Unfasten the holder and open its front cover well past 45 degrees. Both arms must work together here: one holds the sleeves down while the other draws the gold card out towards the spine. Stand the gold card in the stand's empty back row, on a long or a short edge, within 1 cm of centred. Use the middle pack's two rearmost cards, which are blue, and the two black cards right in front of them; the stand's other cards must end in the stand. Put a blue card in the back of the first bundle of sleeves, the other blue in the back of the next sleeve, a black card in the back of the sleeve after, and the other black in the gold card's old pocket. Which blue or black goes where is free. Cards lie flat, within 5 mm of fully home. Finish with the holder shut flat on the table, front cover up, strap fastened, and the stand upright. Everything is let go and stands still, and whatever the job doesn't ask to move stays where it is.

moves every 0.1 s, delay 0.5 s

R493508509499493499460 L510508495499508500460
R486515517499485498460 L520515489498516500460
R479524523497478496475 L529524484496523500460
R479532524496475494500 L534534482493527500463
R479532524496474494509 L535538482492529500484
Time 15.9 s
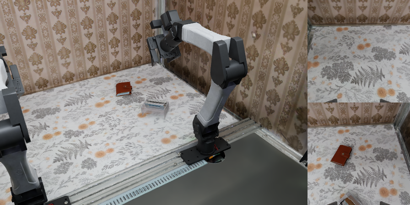C533 R509633532462566565587502548074 L376633458465567565587498549074

R478528524497473495500 L536539481492529499500
R478526526498472496500 L537538480492530499500
R479527525498472496500 L537538480492530499500
R480530524497472496500 L537537480493531500500
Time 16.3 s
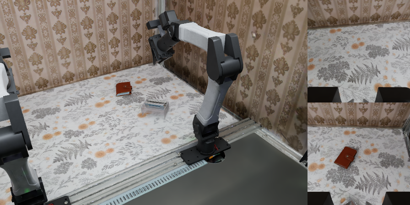C533 R504636537455566560581501559031 L381634455472565570593499537008

R480532523497472496500 L538537479493531500500
R480534524498474496500 L539537479493531499500
R480535524498475497500 L538536479493531499500
R481537524498476497500 L538536479493530499500
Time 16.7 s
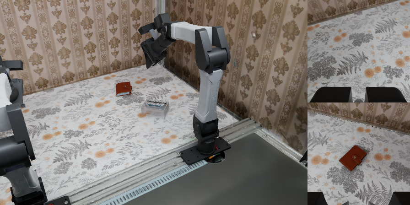C533 R497643545445570546563499577033 L389642450490569572599501513000

R481539525498477497500 L537535478494530500500
R488530517498483498500 L527527483495522499500
R489529515499484498500 L524526483496520499500
R489526513498485498500 L524526484496519499500
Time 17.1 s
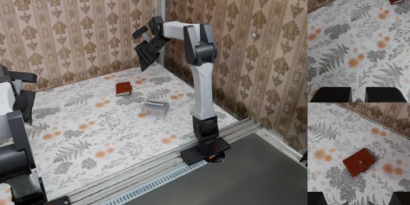C533 R491650553439573531544499590033 L398649445507572569599502488000

R488527516499486499500 L526528481494519499500
R492527509498489499500 L519523484494514499500
R494527505497491498500 L512517488496509499500
R494524505497491498500 L507514490496505498500
